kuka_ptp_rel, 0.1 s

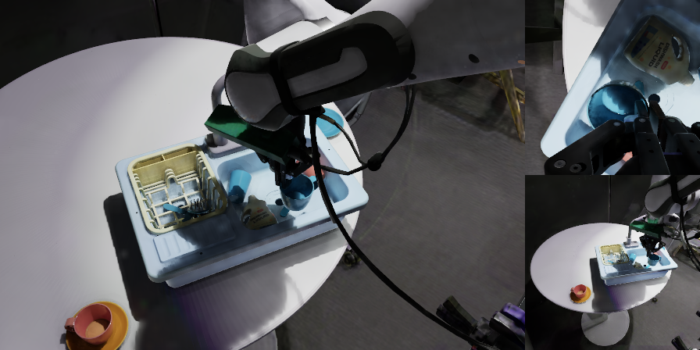R joints 19 25 -23 -109 13 123 75, 593 -14 136, -11 2 -99, 99 8 -11, 5. Camera 262 414 772, 43 -49 -76, -75 -66 0

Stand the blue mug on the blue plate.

PTP_REL {A1 -0.49, A2 -1.38, A3 -0.65, A4 -1.58, A5 -0.24, A6 0.45, A7 0.84}
GRIP(0.3)
